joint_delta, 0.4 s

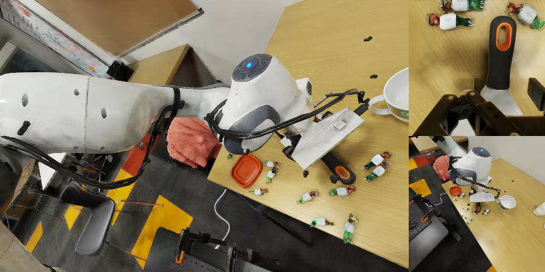R joints -19 35 -12 -117 14 151 -87, 497 -308 68, -1 0 -100, -69 72 1, 60. Camera 239 -514 631, 37 72 -59, 26 -69 -67

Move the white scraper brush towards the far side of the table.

R492525509510514518502501
